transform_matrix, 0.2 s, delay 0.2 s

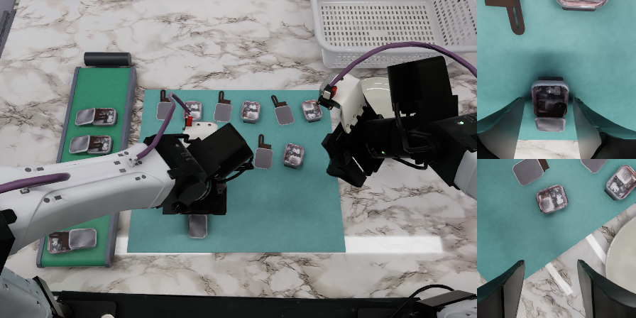R 277 -170 110, 34 53 -78, 83 -55 -1, 59. L 210 77 22, 31 3 -95, 3 -100 -2, 55. Camera 7 3 704, 40 0 -92, 2 -100 1
right matrix: 0.437 0.834 0.336 0.277 0.648 -0.551 0.525 -0.170 0.624 -0.012 -0.782 0.110; gripper: 0.059
left matrix: 0.950 0.029 0.310 0.210 0.019 -0.999 0.033 0.077 0.310 -0.025 -0.950 0.022; gripper: 0.055

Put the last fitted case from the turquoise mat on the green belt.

right matrix: 0.436 0.834 0.337 0.277 0.648 -0.551 0.526 -0.170 0.624 -0.011 -0.781 0.110; gripper: 0.060
left matrix: 0.969 0.014 0.245 0.218 0.011 -1.000 0.013 0.072 0.246 -0.010 -0.969 0.022
